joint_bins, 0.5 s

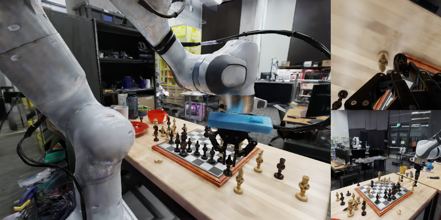R joints 3 -29 -33 -156 -18 131 -39, 330 -182 113, 2 1 -100, -40 92 0, 20. Camera -109 -381 387, 65 72 -24, 75 -67 0

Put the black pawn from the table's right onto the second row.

144 119 143 130 134 117 128 0
